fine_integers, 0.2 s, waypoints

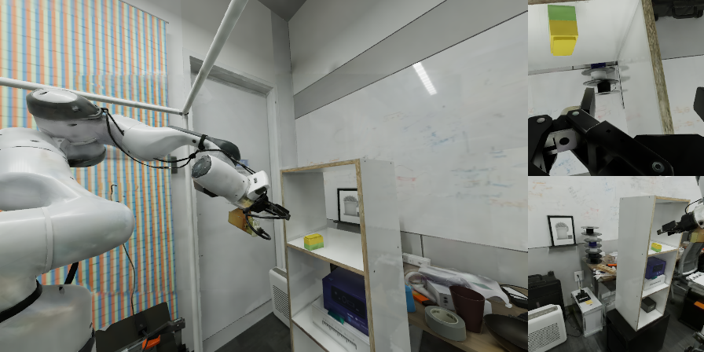R 547 10 124, 84 14 -52, -8 99 13, 88. Camera 152 -453 253, 58 81 4, 81 -58 -6
54677,1007,12435,-132,21258,1871,8820

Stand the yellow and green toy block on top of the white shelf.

53875,-3279,10512,379,20978,225,8820
